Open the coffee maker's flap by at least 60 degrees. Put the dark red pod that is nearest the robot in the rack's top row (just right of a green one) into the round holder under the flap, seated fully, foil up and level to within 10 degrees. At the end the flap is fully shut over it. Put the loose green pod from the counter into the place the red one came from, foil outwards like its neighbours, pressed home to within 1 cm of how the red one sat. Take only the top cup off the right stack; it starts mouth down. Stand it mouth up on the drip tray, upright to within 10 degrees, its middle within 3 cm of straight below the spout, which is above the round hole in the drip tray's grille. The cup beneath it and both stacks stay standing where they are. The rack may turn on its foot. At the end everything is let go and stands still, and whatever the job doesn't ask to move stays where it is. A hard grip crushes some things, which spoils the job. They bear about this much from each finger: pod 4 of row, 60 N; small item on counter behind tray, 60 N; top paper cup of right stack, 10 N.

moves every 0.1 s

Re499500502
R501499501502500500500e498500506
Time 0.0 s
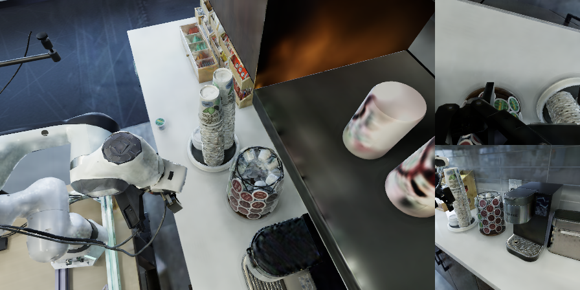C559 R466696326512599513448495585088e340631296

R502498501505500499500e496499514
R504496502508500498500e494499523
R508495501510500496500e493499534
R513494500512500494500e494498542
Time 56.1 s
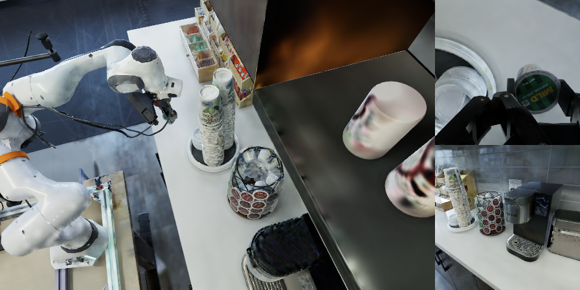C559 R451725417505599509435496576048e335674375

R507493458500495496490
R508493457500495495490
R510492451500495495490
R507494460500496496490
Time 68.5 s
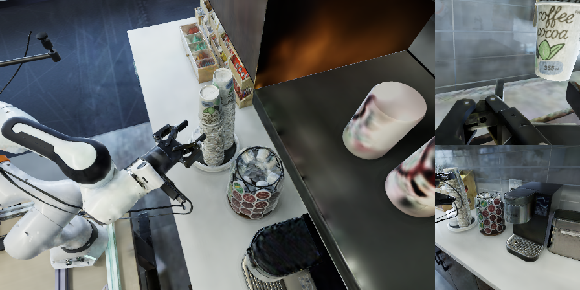C559 R486662364568498574427505568069e328651353

R500495530504500503500
R502494527504500503500
R503494524504500502500e496497492
R504494523504500502500e498495491
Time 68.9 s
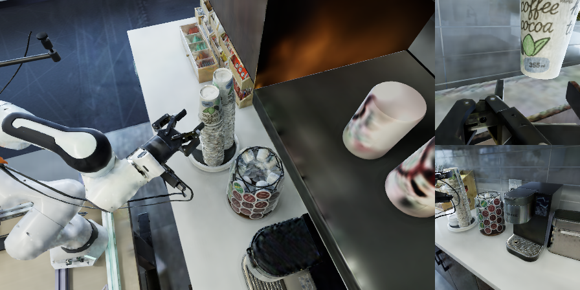C559 R485660372567495574426504567069e326653352

R504495521503501503500
R505496518502501503500
R505497516502501503500
R505498514502500503500
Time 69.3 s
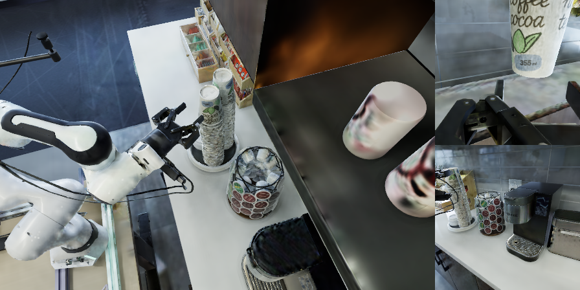C559 R484658376566493575425503566069e325653351

R505498513502500503500
R506499513502501503500
R506499512503501503500
R506500510502501503500e503491492
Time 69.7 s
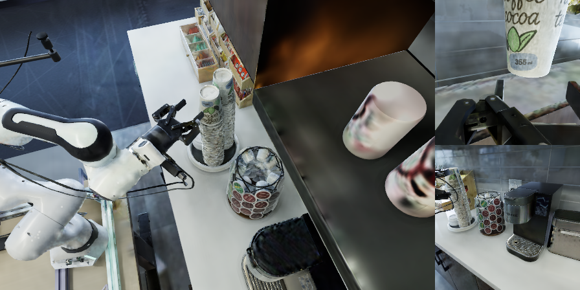C559 R484657379566492575425503566069e324654351

R505500508502501503500e503491492
R506501505502501503500
R506501505502501503500
R507501504501501503500
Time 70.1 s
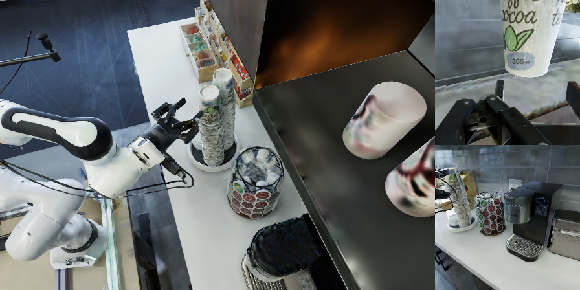C559 R484657380566492575425502566069e324653351

R507502504501501503500
R506502504501500503500
R505501503
R503501502
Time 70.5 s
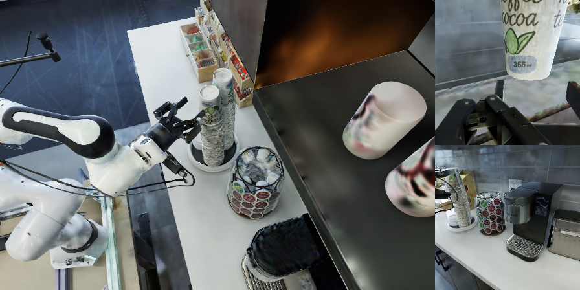C559 R485657381567493574426500567069e325652349

hold
hold
hold
R498500499
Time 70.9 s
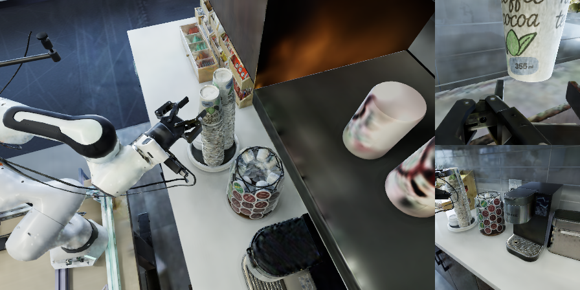C559 R486657381567493574425499567069e326650349

R498500499
R498500499
R498500499
R498500499
R498500499
R498500499
R498501499
R499501499
R499502498
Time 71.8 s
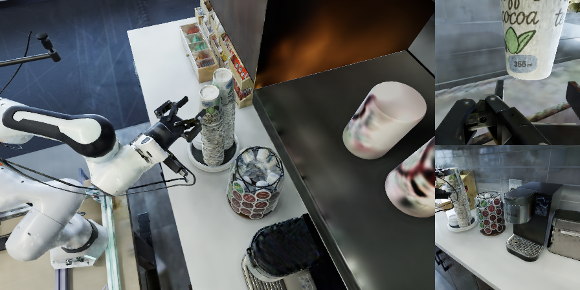C559 R486657381567493574425500567069e325651349

R499502498
R500502498
R500501498
hold
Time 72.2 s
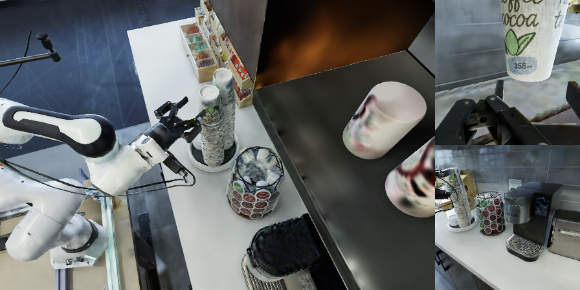C559 R486658381567493574426500567069e325651349

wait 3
R509500511
R519500523
R524501529
R534499535
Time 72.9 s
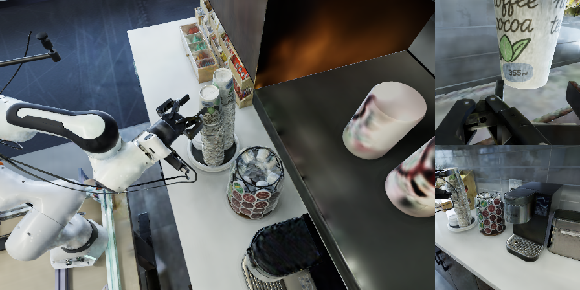C559 R487659385566495575425500566069e327650351

R540497536
R538496530
R533496524
R525498515502502498500
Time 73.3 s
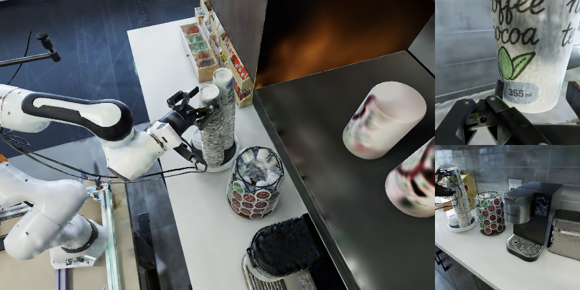C559 R494659393566496575425499566069e334648354

R517501509502501498500
R513505506502501498500
R511508505502501497500
R510512505502501497500
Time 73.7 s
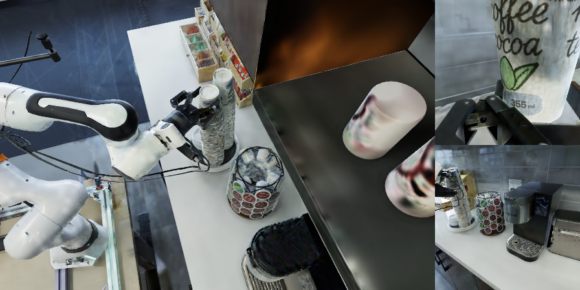C559 R496661394566496575425499566069e336646354

R509515504501501497500
R508512503501501497500
R507512502501501497500e510490495
R506510502502501497500e510490494
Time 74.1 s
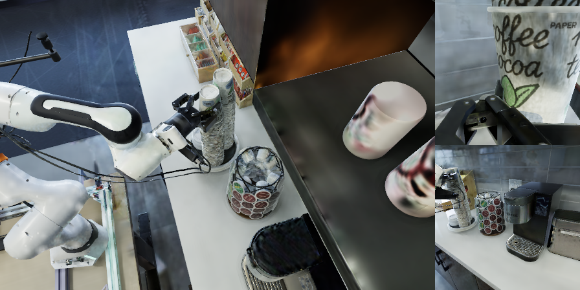C559 R497665394566496575425499566069e337645354

R505509502502501497500
R505510503502500498500
R503510504502500498500
R503507504502500497500
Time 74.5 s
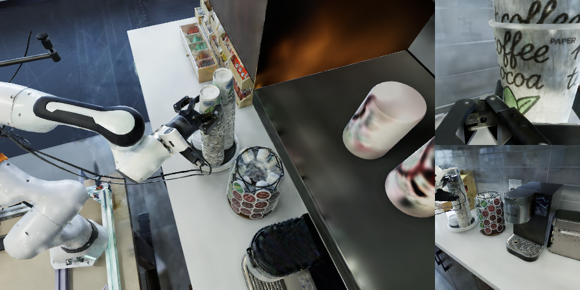C559 R497667394567496574426499567069e339644353

R502508504502500497500
R502509504502500497500
R502508504502500497500e509489491
R502507504502500497500e508489491
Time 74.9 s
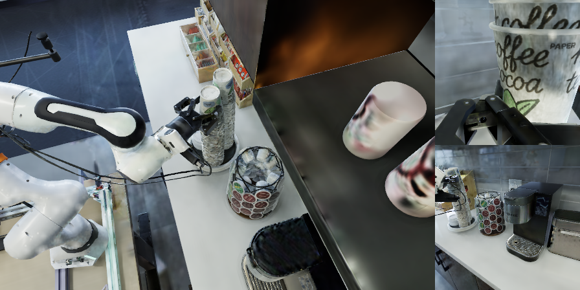C559 R497668394567495574426499567069e339644353

R502507504
R502506504
R501506504
R501506504
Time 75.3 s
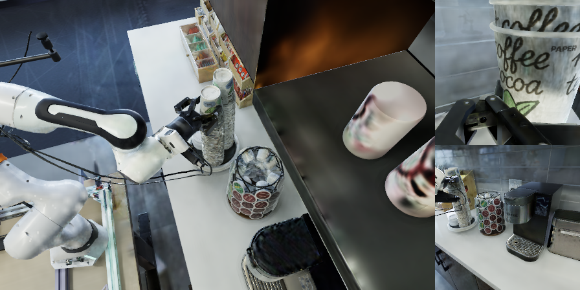C559 R498668394567494574426499567069e340643352

R501506503
R501506503
R500506502
R500506502
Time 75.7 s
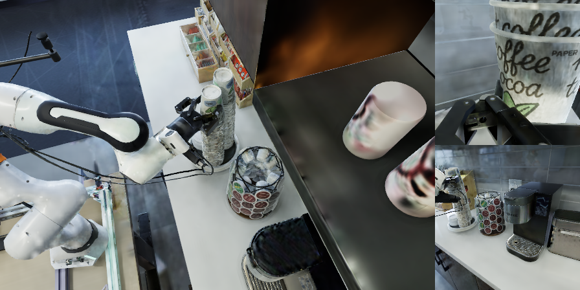C559 R498668394567491574426500567069e341641351

R499506501
R499506501
R499505501
R499505501
R499505501
R499505501
R499505501
R499505501
R499505501
R499500501
R499495501
R499487501
R499478501
R500461500
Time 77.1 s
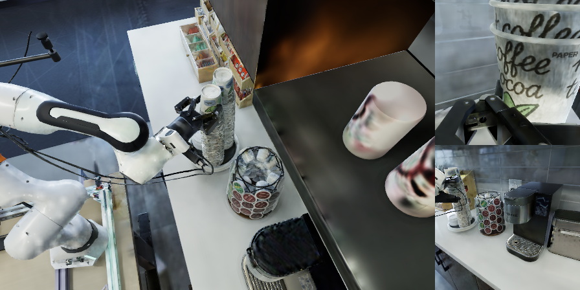C559 R498668395566492574425500567069e341641350

R501444500
R501430500
R500423501
R499427501
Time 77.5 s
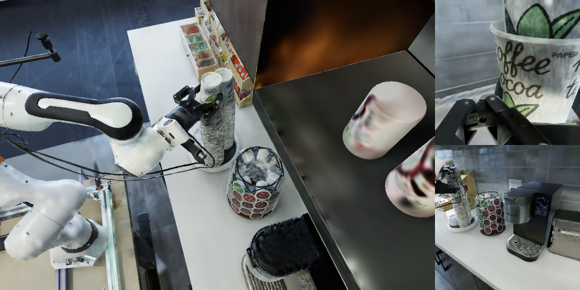C559 R498653395566492575425500566069e339640348

R498434500
R498453500
R497468499
R497479499
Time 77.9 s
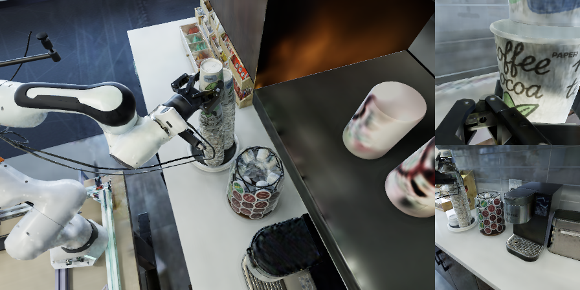C559 R499643395565492575425500566069e339640348

R497483498
R497483498
R497483498
R497484499
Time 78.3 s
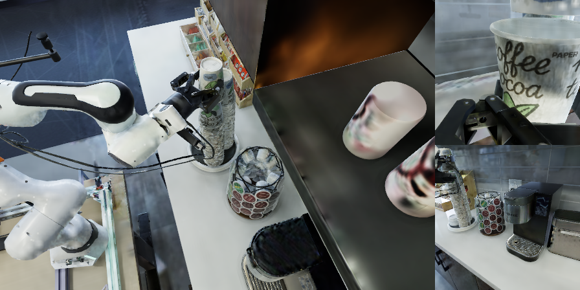C559 R498641395566493575425501566069e338641348

R498489500
R499495500
hold
R502502498
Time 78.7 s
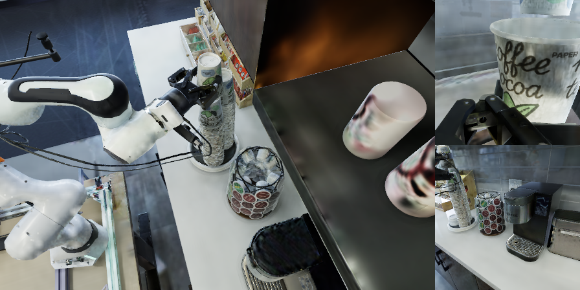C559 R497638395567493574426500567069e337642349

R502503498
R502503498
R502503499
R502503500
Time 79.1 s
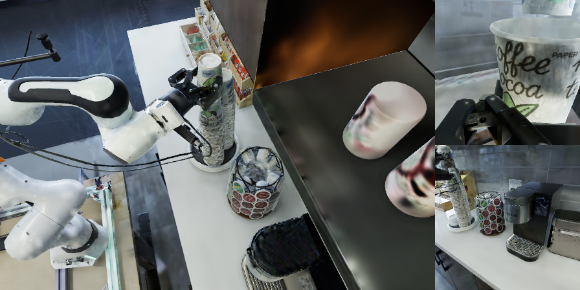C559 R498638394567493574426500567069e337642349

R501503500
R501502501
R500502501
R500502502
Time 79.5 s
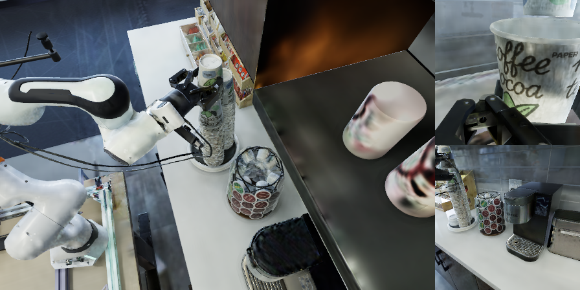C559 R498639394567493574426499567069e337642349

R499501502
hold
hold
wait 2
R490499488503499504500
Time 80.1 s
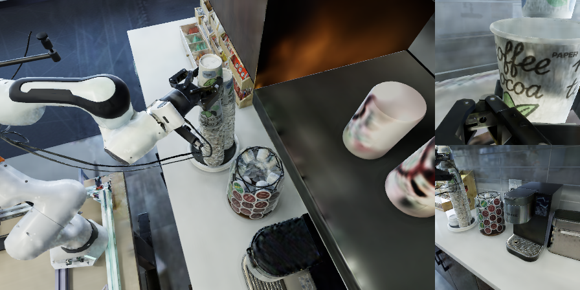C559 R498639395567493574426499567069e337642348

R481499476506498508500
R472498465509497512500
R472498471509498510500
R468499470510498511500
